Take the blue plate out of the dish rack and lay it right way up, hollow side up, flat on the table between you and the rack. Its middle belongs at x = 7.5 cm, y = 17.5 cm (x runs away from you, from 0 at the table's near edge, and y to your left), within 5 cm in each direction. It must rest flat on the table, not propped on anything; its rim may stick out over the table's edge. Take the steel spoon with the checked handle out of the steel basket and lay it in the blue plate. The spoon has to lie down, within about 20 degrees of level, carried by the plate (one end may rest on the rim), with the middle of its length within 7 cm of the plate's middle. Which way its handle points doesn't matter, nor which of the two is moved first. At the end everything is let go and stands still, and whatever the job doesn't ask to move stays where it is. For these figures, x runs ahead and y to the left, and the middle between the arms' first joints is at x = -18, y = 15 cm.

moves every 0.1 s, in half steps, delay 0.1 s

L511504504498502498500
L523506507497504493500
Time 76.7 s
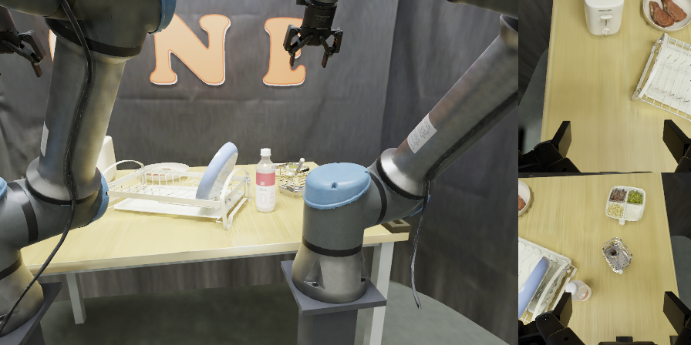C516 R535490484490587549599502517087 L356498453496590544598496517088

L557516518493510486495
L580520527490514479495
L616532539485520472488
L632536544483522466493
L645540547481526463487
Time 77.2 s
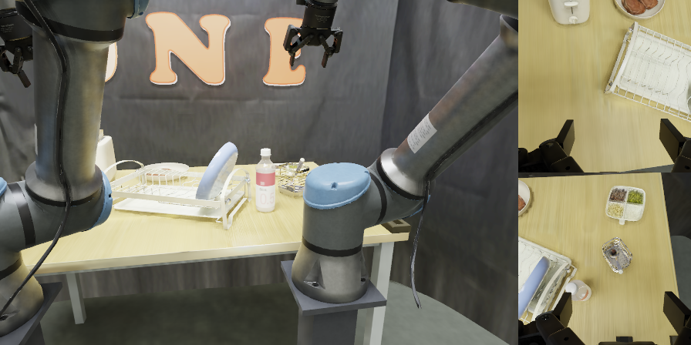C516 R535490484490587549599502517087 L375504460516592535598481507076

L645538547481526463493
L645538547481526463487
L645538547481524463493
L645538547481526463487
L645538547481526463493
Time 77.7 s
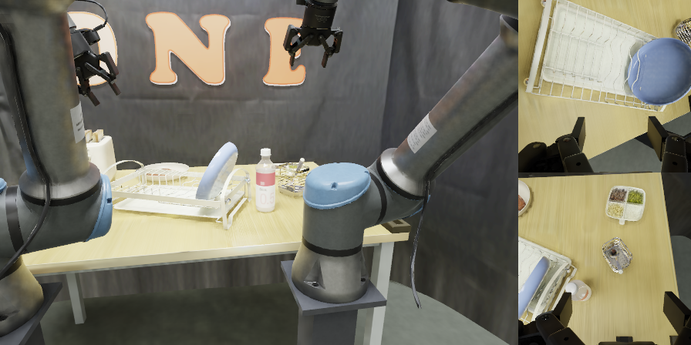C516 R535490484490587549599502517087 L408513470547587515588453493062

L645536547481526463487
L643538547481524463494
L643536547483524464487
L643538547483526464494
L626532541484522468489
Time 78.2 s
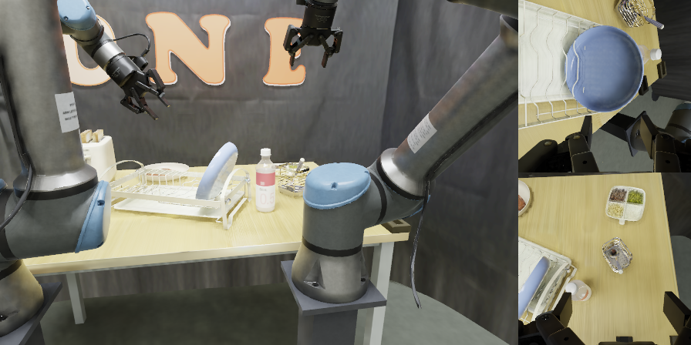C516 R535490484490587549599502517087 L440521481571570492569429486043

L611528536485520472500
L573518524490512481494
L552512517492510488500
L521506507497504495500
L511502504
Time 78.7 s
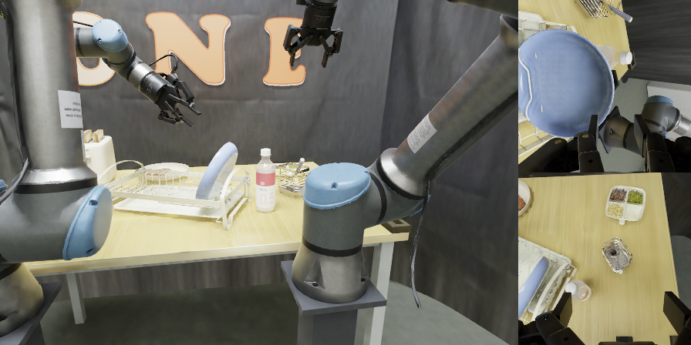C516 R535490484490587549599502517087 L457526486578558479556419485037

hold
hold
hold
L511506498
L523514497
L553536491
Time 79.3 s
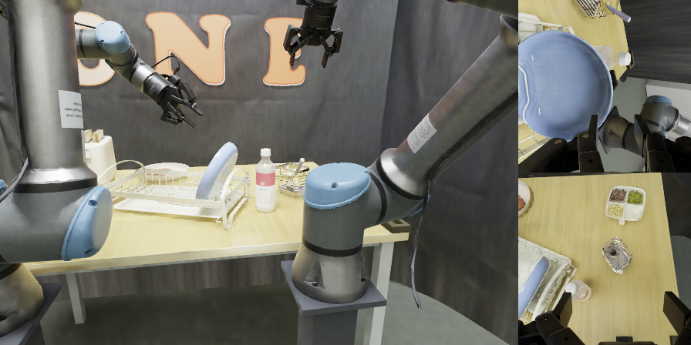C516 R535490484490587549599502517087 L458527486579558479556419485037

L572552487500498502500
L588564482500498502493
L586564481500498502493
L573554483500500500493
L558546486
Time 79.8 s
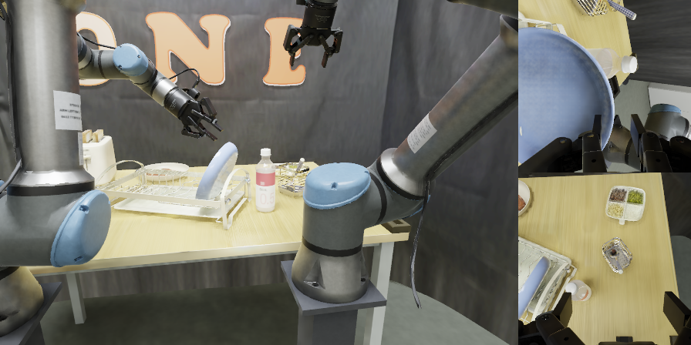C516 R535490484490587549599502517087 L476539483578559480557419485030

L541532490
L532526493
L517514496
L509508496
hold
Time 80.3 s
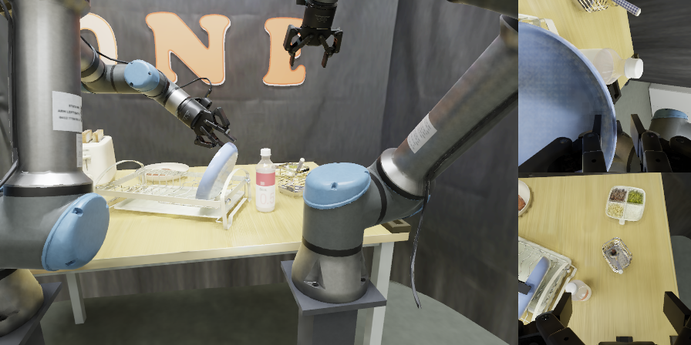C516 R535490484490587549599502517087 L482544481578559480557419485030

hold
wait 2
L500502500500500500470
L500502500500500500470
L500502500500500500471
L500502500500500500488
